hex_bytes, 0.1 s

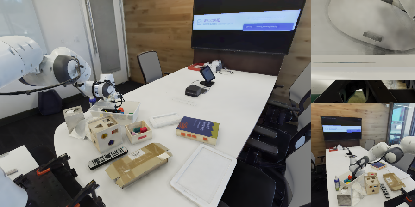R -321 624 967, -1 100 -7, -98 0 19, 43. Camera 643, -1 45 89, 100 2 0

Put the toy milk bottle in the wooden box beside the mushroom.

800800800800800800F57
